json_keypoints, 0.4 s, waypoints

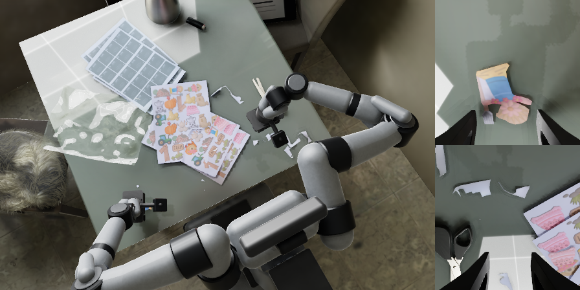R 302 -178 131, -3 3 -100, 0 100 3, 32. L 258 312 16, -1 -1 -100, -91 42 0, 46. Camera 33 128 1391, 21 -11 -97, -46 -89 0
{"right": {"points": [305.6, -181.1, 251.1, 302.4, -203.9, 130.6, 302.2, -152.3, 131.9]}, "left": {"points": [259.2, 313.9, 135.8, 228.0, 326.2, 16.0, 287.9, 298.8, 15.7]}}

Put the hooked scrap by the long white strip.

{"right": {"points": [305.9, -181.4, 251.4, 302.6, -204.1, 130.8, 302.5, -152.6, 132.1]}, "left": {"points": [261.3, 317.3, 137.7, 229.5, 330.5, 17.8, 291.4, 302.7, 17.5]}}
